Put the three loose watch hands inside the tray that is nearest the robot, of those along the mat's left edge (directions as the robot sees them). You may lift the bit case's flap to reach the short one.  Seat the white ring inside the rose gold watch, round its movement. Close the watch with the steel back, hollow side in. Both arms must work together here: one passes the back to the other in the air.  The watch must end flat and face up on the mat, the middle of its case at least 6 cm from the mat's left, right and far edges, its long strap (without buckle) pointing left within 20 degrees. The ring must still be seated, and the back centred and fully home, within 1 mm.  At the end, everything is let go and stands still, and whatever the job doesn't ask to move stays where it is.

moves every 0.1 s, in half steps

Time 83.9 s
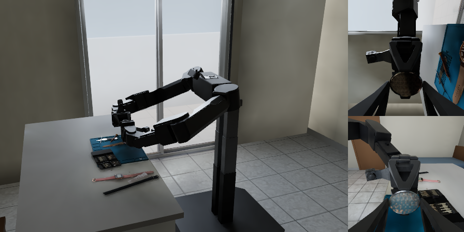C520 R434667670534499406406500466048e449660782 L434667671467500594500600500050e507630591

L501500503500500500514
L501500503500500500510
hold
hold
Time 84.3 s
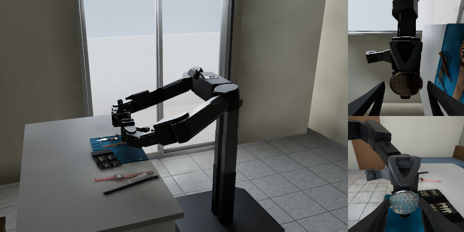C520 R434667670534499406406500466048e449660782 L434667670466500594500600500062e507630591

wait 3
R496506524512510496500 L507500481
R493512549523518489500 L514500462
R504508553527518491500 L520496450494498506505
R509510527527518491500 L527492454489498513505
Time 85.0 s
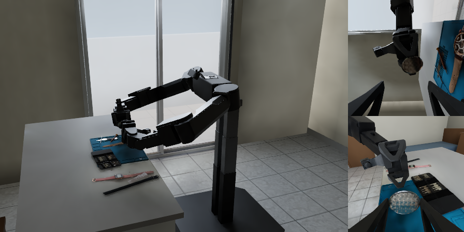C520 R430670676520512403402511481048e451657791 L435667664465501594498600499064e511629588

R527504508526514488500 L535486468485502518500
R530500504526514488500 L539488476485504518500
R523496513524516492500 L540488472485504518500
R519492513524516492500 L539488469484502520500
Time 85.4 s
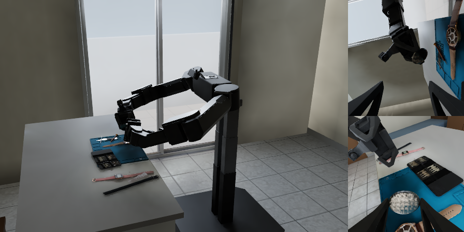C520 R432674678507533406403525502048e452653796 L442663656466507594481597486066e518625583

R524494511525514490500 L525492483492502510500
R524496509524514492500 L513498498
R523496508524516492500e501490504 L507504511
R521498507525516490500e496492499 L506504513
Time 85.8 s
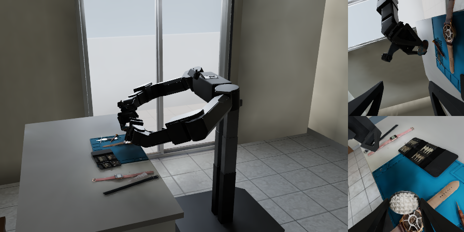C520 R434678681497553415408531522048e452651797 L444662654465508593478596483066e522624581

R523494506521516488500 L506504513e500508500
R520490503520516490500 L507504511
R523490500522514491500 L506502508
R527496495524514492500 L504512506
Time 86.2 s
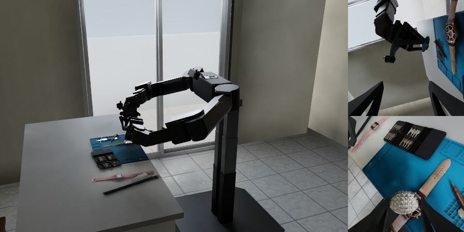C520 R435680684489569428417533544048e450648795 L444662654466508594478596483066e522624581

R527496495522514491500 L503510503
R527496495523512489500 L501506503
R522498497526514488500
R518498496525514490500
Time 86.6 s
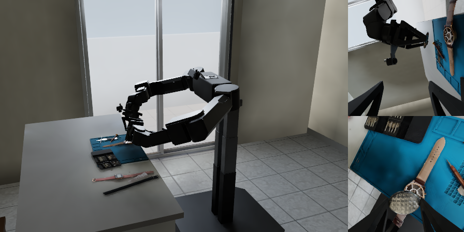C520 R437682686487583445428530562048e446644787 L444663655466508594478596484066e522624581

R519498494522514491500
R517500495525516490500
R517500495526514488500
R511500493525516490500
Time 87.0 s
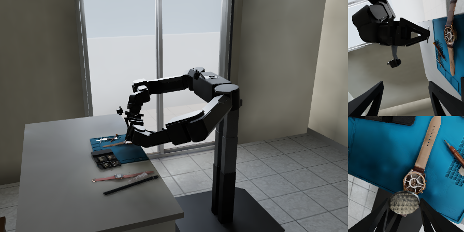C520 R441684687489592462438524575048e442640778 L444663655466508594478596484066e522625581

R507506498525518490500
R504510499525518490500
R501504498515510495500
R498502495515510495500
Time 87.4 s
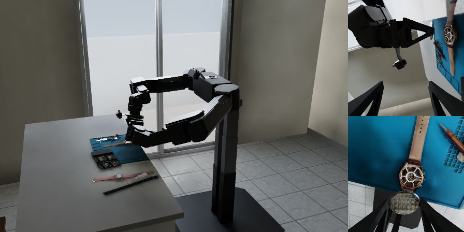C520 R442686688492597478448515584048e440635769 L444663655466508594478596484066e522625581

R498508499520516490500
R497504490517512493500
R494504492517512493500
R494506500522518493500
